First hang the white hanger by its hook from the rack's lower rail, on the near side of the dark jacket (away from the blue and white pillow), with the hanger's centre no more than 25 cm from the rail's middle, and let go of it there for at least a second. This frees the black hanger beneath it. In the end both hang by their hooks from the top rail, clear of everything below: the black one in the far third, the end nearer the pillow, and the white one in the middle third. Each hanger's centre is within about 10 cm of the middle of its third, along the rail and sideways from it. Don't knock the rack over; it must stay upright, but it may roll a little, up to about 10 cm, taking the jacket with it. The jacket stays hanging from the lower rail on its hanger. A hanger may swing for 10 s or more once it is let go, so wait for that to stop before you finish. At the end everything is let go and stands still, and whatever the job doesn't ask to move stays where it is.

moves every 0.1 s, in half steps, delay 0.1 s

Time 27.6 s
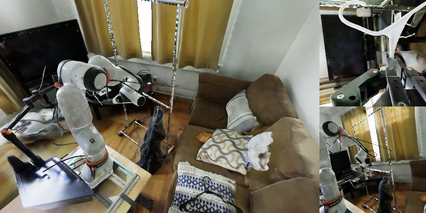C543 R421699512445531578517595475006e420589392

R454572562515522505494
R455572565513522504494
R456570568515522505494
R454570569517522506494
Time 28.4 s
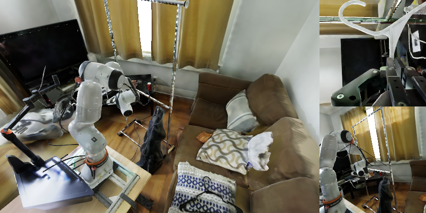C543 R408715528462512592503599488006e431602413

R473538538509512500494
R472536531507510499494
R474534525505508498494
R476532522504508497494
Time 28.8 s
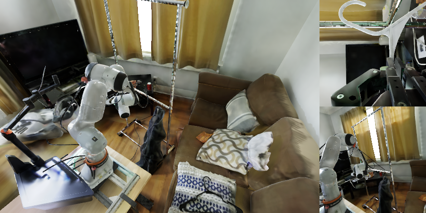C543 R405719533467507594500600493006e434608419

R478528518502508496494
R480526515501506498494
R478524514501506498494
R479522512
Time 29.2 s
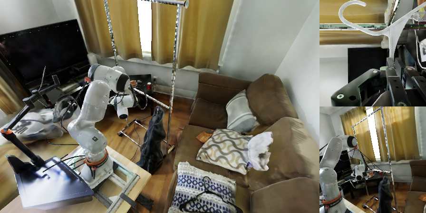C543 R403722536470504595498600495006e436612423

R479522512502504496494e511526519
R481520507e509520513
R487516505
R493514501
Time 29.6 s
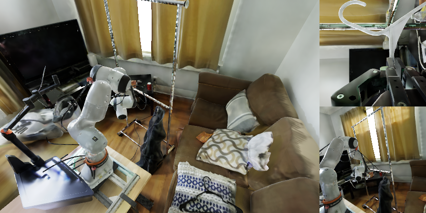C543 R401724538470503596497600496006e436614425

R496512498
R495510496
R494508495
R494508495
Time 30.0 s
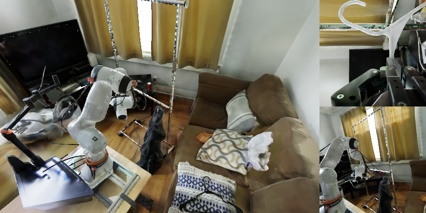C543 R401724538471503596498600497006e437615425

R494506495
R498506495
R500504496
R500502496
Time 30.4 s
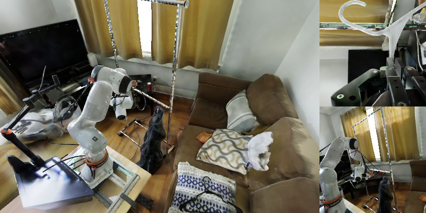C543 R401725538472503596499600497006e437616426

R500502496
hold
hold
hold
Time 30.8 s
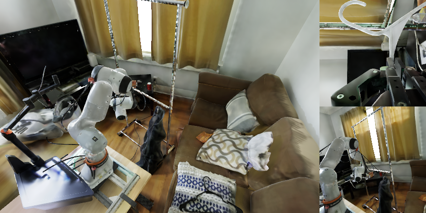C543 R401726538472504596499600496006e437616426

hold
R500496500
R500496500
R500496500
R500496500
R511510514506502496494
R523524526511502490494
R535540543520504485494
R543558558526504484494
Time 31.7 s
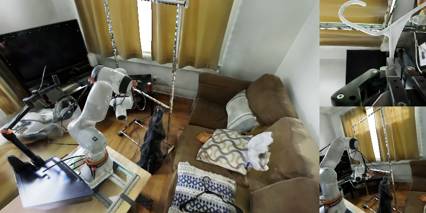C543 R402726539473503596502600497006e438617426

R541574566528504483494
R535586570529502481494
R531590570531500482494e528646567
R528590571532498480494e522650561
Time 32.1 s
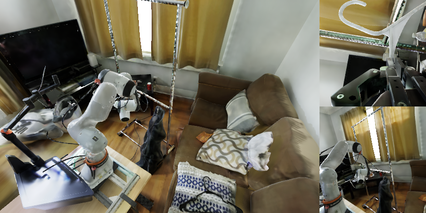C543 R411732546477494597512599508006e441627432

R527590568532498480494
R529592565530498479494
R513576546523496484494
R503576535519494487494
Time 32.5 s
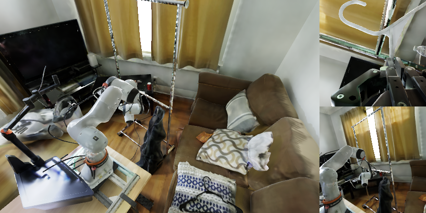C543 R417741555479485596521596520006e444643438

R494572526519494489494
R490562517516494490494
R488562512516492490494
R484560506513492491494
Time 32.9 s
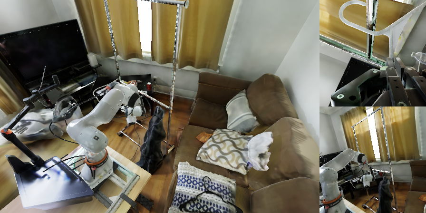C543 R420747560479480596526593525006e444654441

R484558501511492492494
R483554498510492494494
R482546496510492494494
R480544495509490495494
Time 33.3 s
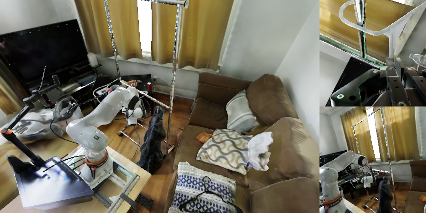C543 R421753561479477595528592528006e443661442

R479544492506490496494
R479544492506490496494
R478544490506490496494
R478538490506490496494
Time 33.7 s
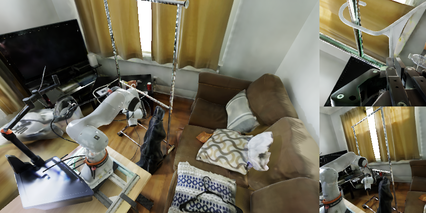C543 R421755562478476595529591529006e443664442

R478534490505492498494
R478530490504492497494
R478526490504492497494
R479524488504492497494
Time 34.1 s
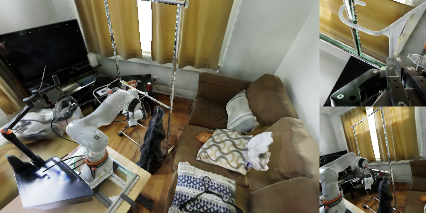C543 R421756562478476595529591530006e443666442

R479524488504492497494
R481522489504492497494
R486518493503494499494
R495510497
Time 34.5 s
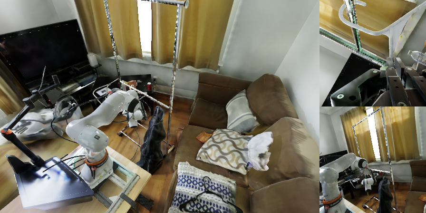C543 R418759560476475594530590531006e442668443

hold
R504496502
R504494502
R502494501
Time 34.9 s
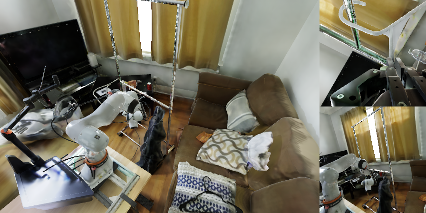C543 R418760560475475593530590533006e441670443

hold
hold
hold
hold
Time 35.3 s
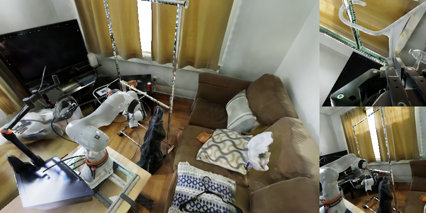C543 R418760561475474593529590533006e441670443

hold
hold
R499498497500500500526
R499498497500500500526
R499498497500500500526
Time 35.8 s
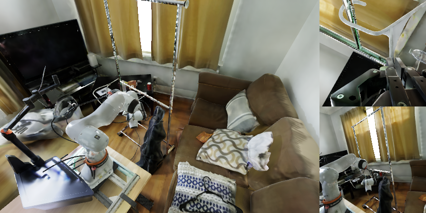C543 R418760561475474593529590533011e441670443

R499498497500500500517
R499498497500500500508
hold
hold
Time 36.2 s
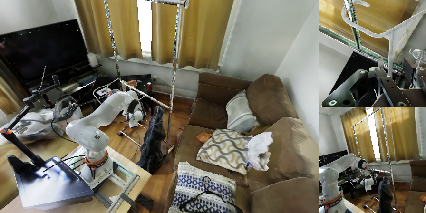C543 R418759561474474593529590533033e441669443

hold
hold
hold
hold
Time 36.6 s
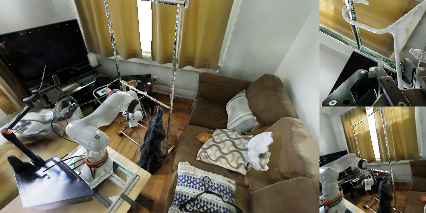C543 R418759560474475593529590533033e441669443

hold
hold
hold
hold
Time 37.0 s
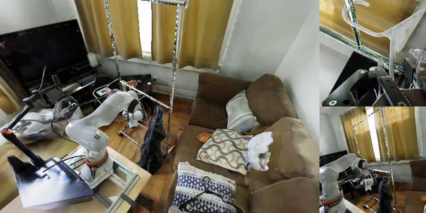C543 R418759560474474593529590533033e441669443

hold
hold
hold
R510502480
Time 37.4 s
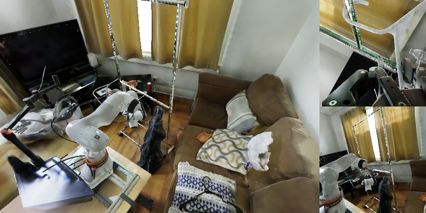C543 R418759560474474593529590533033e441669443

R518500462498500499500
R528496438487500496500
R534490421477502493500
R530482419473502491500
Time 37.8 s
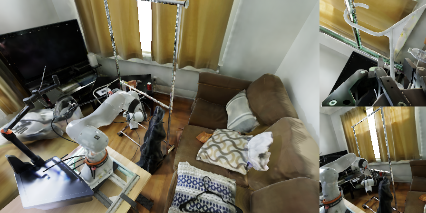C543 R421760555475476594528591531033e443666442

R525474416461500488500
R520472416451500486500
R522470413450502485500
R528468409451504486500
